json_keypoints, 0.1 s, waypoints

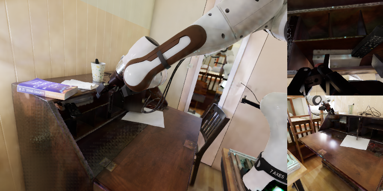R 742 69 253, 60 -8 -79, 16 99 1, 74. Camera 353 589 505, 32 -89 -33, -90 -39 17
{"arm": {"points": [669.7, 78.6, 348.1, 734.7, 22.0, 252.1, 749.4, 115.2, 253.5]}}

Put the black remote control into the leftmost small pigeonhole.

{"arm": {"points": [675.6, 138.0, 323.5, 738.6, 75.4, 229.9, 758.8, 167.8, 229.4]}}
